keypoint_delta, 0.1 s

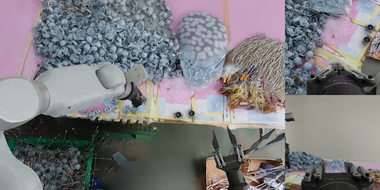R 254 1066 282, -25 -17 95, 97 -5 25, 47. L 4 1114 412, 34 93 16, 44 0 -90, 2. Camera 1156, 0 93 36, 100 0 0

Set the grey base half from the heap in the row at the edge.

R500500500496500499505500501 L500501486500501498506501491
